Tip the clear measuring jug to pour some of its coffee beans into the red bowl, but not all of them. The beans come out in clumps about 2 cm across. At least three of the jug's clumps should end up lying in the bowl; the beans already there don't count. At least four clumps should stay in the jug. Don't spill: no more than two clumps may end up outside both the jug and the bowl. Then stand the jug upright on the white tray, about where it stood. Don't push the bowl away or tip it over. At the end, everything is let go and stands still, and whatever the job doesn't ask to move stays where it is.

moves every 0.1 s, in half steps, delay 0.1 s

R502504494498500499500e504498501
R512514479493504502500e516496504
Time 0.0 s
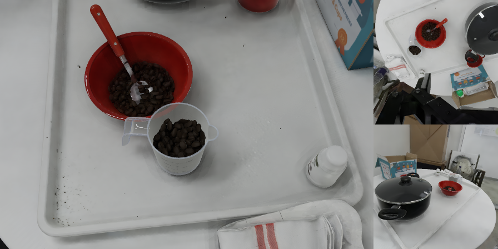C563 R455503361526597497524497597088e317441358

R527530453486508503500e533492509
R544550420477512504500e559486514
R562572391468516505500e583482517
R574592370461516506500e608480516
R580610355458514508500e628482507
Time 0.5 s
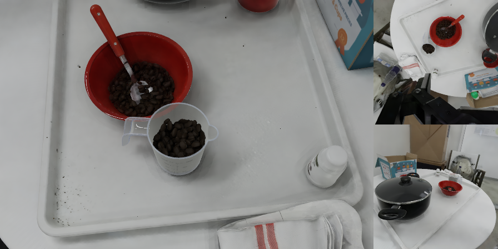C563 R459509350523596485529508595088e324439359

R581626345460512510500e644488494
R580640342461508511500e655494476
R575654345466502510500e661504455
R571668356475496510500e661516434
R565680371484492509500e657528411
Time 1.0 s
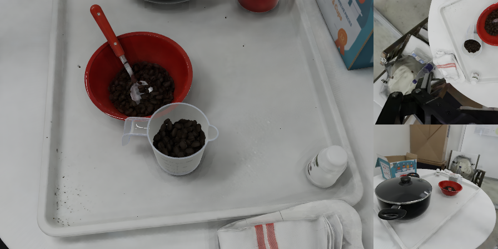C563 R469534320515590459532535588088e346438357

R558690389492488505500e647542392
R551694408502484501500e633554373
R544696431512482496500e613566353
R538694457523480492500e592578334
R532682484531482486500e569588327
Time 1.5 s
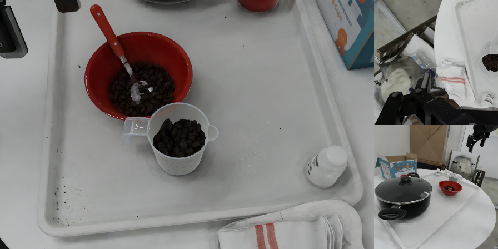C563 R473569302514589456521541589088e369444340

R531658510537484482500e545592333
R530630527541486477500e522594343
R531602536542488475500e504594356
R530576539540490475500e490590370
R529552537535492475500e482582386
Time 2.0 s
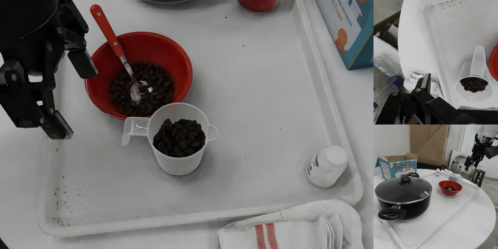C563 R473597304526594477514520597088e376458314

R529534535533494476500e477572405
R528518528526496478500e479560426
R525508518519498484500e483544449
R522500509511500487500e489530468
R520494503507500492500
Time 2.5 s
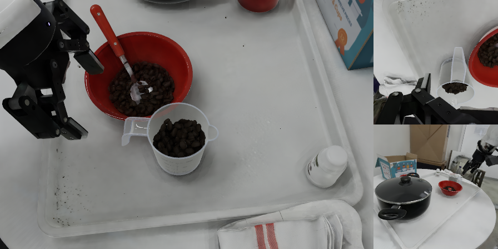C563 R474604310536593494511502599088e373468300

R519490501503500493500
R518490498502500494500
R514490497
R510494495
R506498496
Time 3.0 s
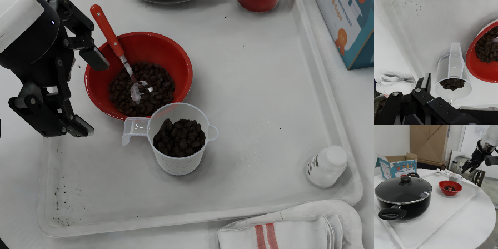C563 R476603310538592495511500599088e372470298

hold
hold
hold
hold
hold
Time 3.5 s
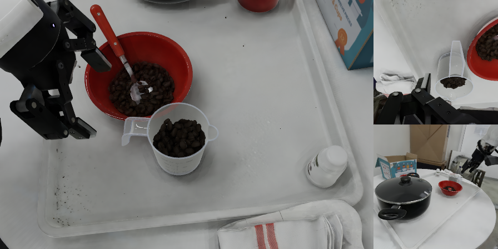C563 R477603310539592496511499599088e372471297

hold
hold
R510524495500500500473
R520544493500500500473
R524550494499500502476
R526560495499500502486
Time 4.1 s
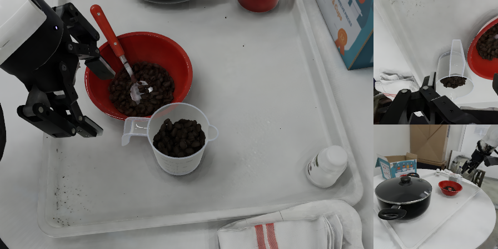C563 R478605309540592497511499599071e372472296

R525560497
R523556496
R521548495
R517540494496502505500
R516534493494502504500
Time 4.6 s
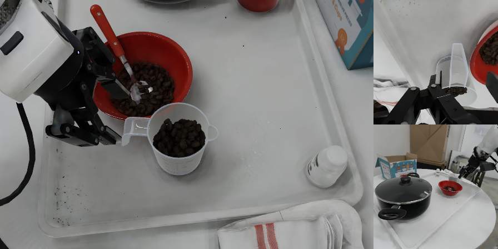C563 R481613310540592498510497599061e376480292

R512532492494500504500
R511530494494500504500
R509530493494500504500
R507526492494500504500
R505522493494500504500
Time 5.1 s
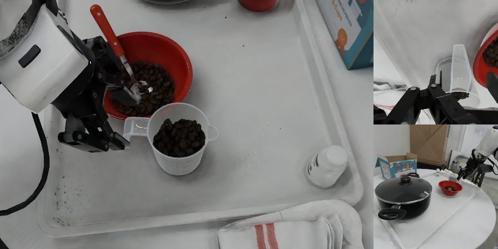C563 R483616309540592499510497599061e378484291

R502518494494502504500
R502514494494502504494
R500512494494502504494
R500510494494500504460
R501508496494500504460
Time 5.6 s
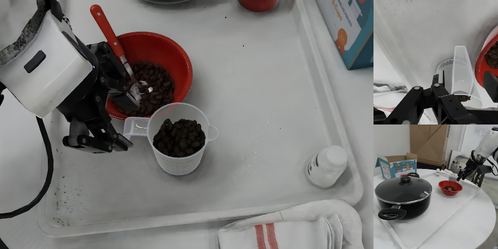C563 R484618309540592498511498599054e379485291

R501506498497500503460
R499502497497500501460
R497500497500502500467
R497498497500502500475
R497498497500500500475
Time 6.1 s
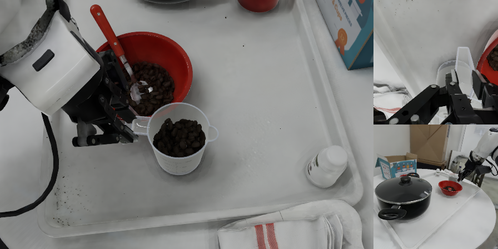C563 R484619309539592496511500599025e380485292

R497498497500500500475
R497498497
R497498497
R497498497
R497498497
R497498497
R496498499
R496498499
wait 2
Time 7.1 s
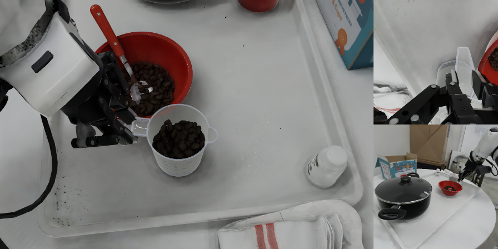C563 R484619308539592496511500599025e380485292

hold
hold
R499498504
R499498504
R499498504
R499498504
R499498504
R499498504
R499498504
R499498504
R499498504
R499498504
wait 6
R506474490
R512452479
R507416471499492508490
R500424477498490510490
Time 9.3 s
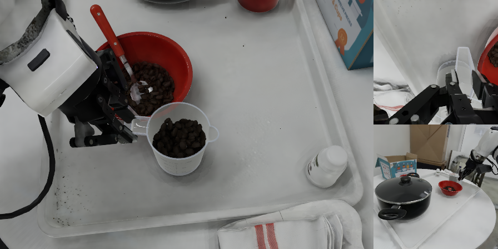C563 R485616308539592497511499599025e379483292

R492404477499482519490
R476416480497474531490
R465422480497468540490
R458438488496462543490
R455454495496460543490
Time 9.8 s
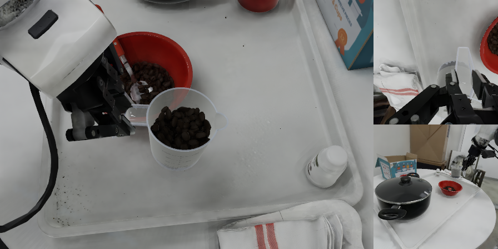C563 R484599303527596500499500600025e372474294

R454470503496460543490
R459474506496460543490
R464476510494460543490
R470474512492462544490
R472476517490462543490
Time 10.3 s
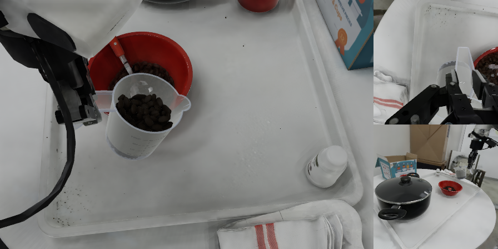C563 R475594303501600498475502597025e371471296

R475476525488462542490
R478476528486462542490
R480476529484462541490
R485478527482462540490
R489480524480462541490
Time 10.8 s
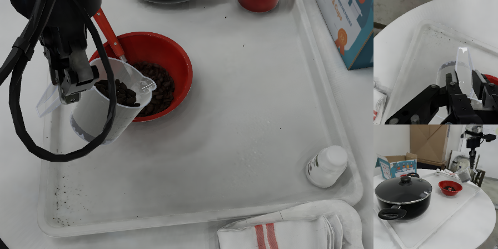C563 R468591309478597486452502588025e378470301

R497486518476462540490
R503488514475460537490
R514492514473460537490
R519496512471462536490
R528502511474466533490
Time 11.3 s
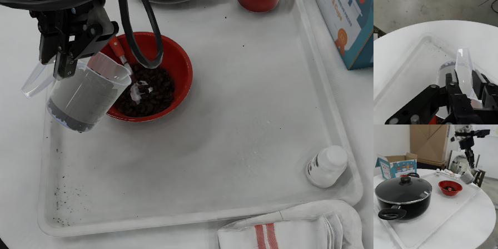C563 R466588313464586464432502573025e389471310

R531508510478472528490
R531512508482476525490
R525514503488484521490
R525514503488486519490
R525514503488486519490
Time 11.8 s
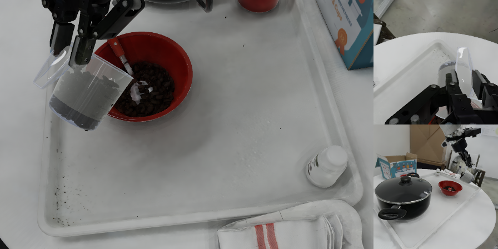C563 R469588316463575446420504560025e398474318

R524514505486484520490
R519514505489488517490
R515512506494494515490
R511510504498498512490
R509508499500500511490
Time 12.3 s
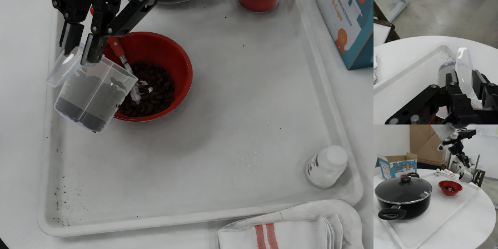C563 R472589316464570438416503554025e402477321

R507508498499500508490
R506508500499500508490
R506510502499502508490
R507508503
R506504502
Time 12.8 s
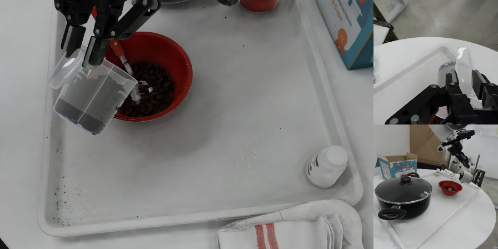C563 R472589316461568438416501554025e404479322

R504500501
hold
R499494497
R498496499
R496496499
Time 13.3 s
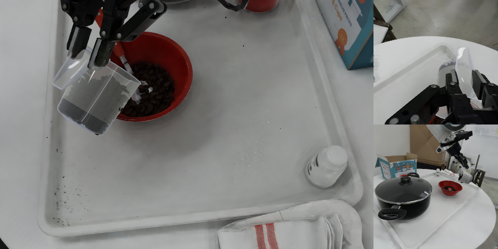C563 R473590316460568438416500554025e405481322

R496496499
R496496499
R496496499
R496496499
R496496499
R496496499
R496496499
R496498500
R496498500
R496500500
R496500500
R496500500
hold
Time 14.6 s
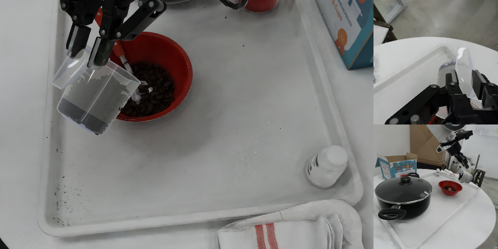C563 R473590316460567438416500554025e405481322

hold
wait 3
R506506511494500504490
R511508517486500509490
R517514528475500516490
R528522539464500520490
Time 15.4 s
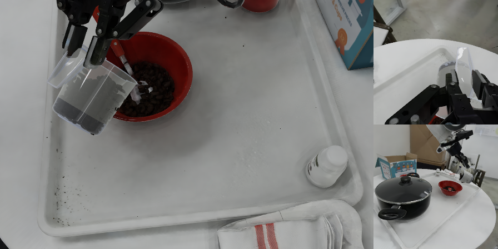C563 R472589316459565436416499554025e406481324

R538530545458500525490
R544536547456502526490
R542534540459504523490
R541528533462506522490
R544522536473506515490
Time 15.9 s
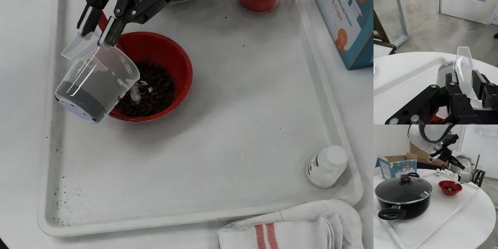C563 R475590324453543423414499552025e416493339

R548516542483506511490
R514514497490506505490
R479510445492506503490
R494508470494504504490
R521508517495504502490
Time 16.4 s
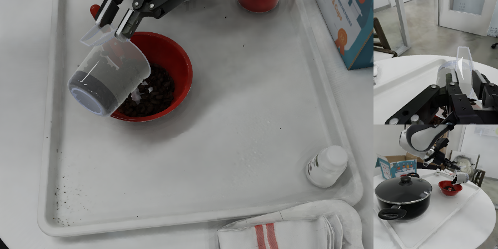C563 R478592327450536421415499553025e421504348

R508504501
R483506472493498502490
R496510499492500503490
R521508534493500502490
R506504507494498500490
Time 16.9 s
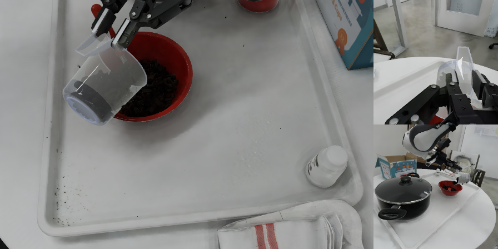C563 R478592325449536422416498554025e420504346

R480506469493498502490
R482510474492500503490
R497508490493500502490
R507504505494500500490
R511502515494498500490
